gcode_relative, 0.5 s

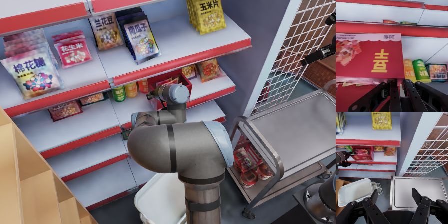R 379 -411 475, 50 1 -87, 2 -100 0, 88. L 768 27 129, 74 5 -68, -6 100 1, 13. Camera 10 327 1024, 55 -27 -79, -44 -90 1

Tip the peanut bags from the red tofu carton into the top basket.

T2 G91 G1 X-110.4 Y-6.3 Z4.4 A8.0 B-2.7 C-9.2 S0.1
